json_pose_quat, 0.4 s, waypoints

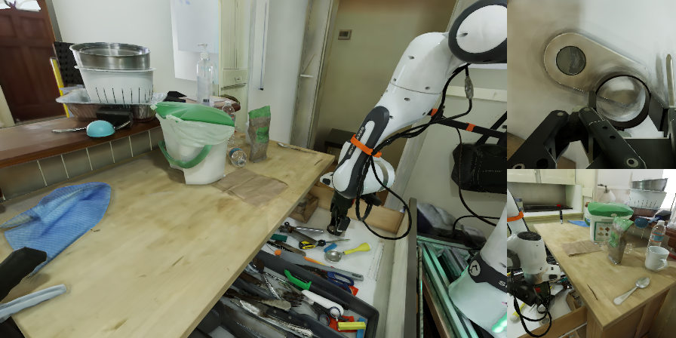R 336 -244 -166, 0 0 -100, -25 97 0, 54. Camera 465 538 423, 22 -87 -45, -96 -27 6
{"arm": {"position": [0.336, -0.244, -0.166], "rotation": [0.002, 0.126, -0.992, 0.000], "gripper": 0.054}}

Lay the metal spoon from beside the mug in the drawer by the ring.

{"arm": {"position": [0.342, -0.252, -0.025], "rotation": [0.002, 0.115, -0.993, 0.001], "gripper": 0.068}}
